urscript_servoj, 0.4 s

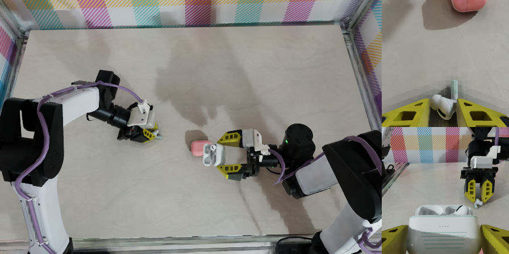R joints 15 105 19 75 -70 -9, 243 -79 107, 9 99 -7, 100 -9 0, 60. L joints -11 126 79 -43 50 89, 355 107 13, -14 -75 -65, -98 18 1, 22. Camera -6 2 812, 42 -1 -91, -3 -100 -1
servoj([0.2598, 1.8331, 0.3245, 1.3149, -1.2181, -0.1622]) # right
rq_move(91) # right
servoj([-0.1913, 2.1910, 1.3760, -0.7437, 0.8671, 1.5614]) # left
rq_move(194) # left

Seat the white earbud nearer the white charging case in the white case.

rq_move(203) # right
servoj([-0.1913, 2.1870, 1.3847, -0.7561, 0.8589, 1.5615]) # left
rq_move(213) # left
